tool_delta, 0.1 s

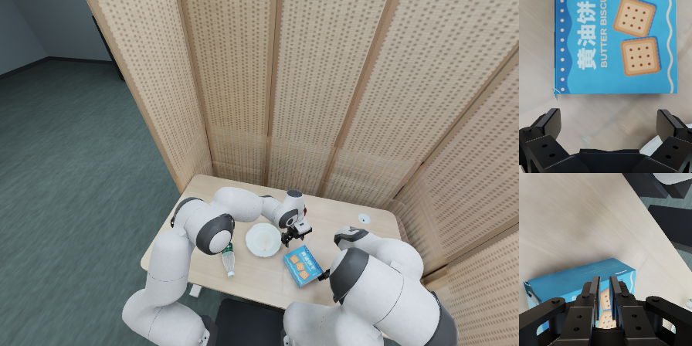R 313 1021 313, -57 82 -11, -73 -56 -39, 10. L 206 1034 488, 11 97 -24, -90 -1 -44, 85. Camera 1129, 1 72 69, 100 -2 0

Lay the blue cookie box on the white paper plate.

R499497504499496504501 L499503500501500499501
